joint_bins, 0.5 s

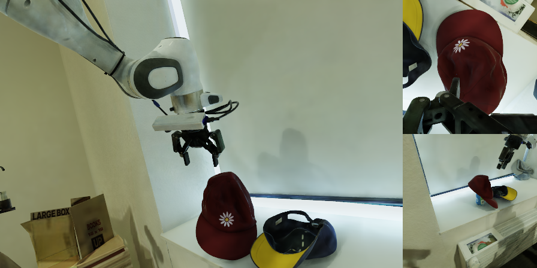R joints 9 -4 -17 -131 23 138 -34, 554 -28 279, 23 25 -94, -18 96 22, 88. Camera 40 -449 354, 79 61 2, 59 -77 -25

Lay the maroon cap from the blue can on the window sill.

129 144 130 138 142 132 120 255
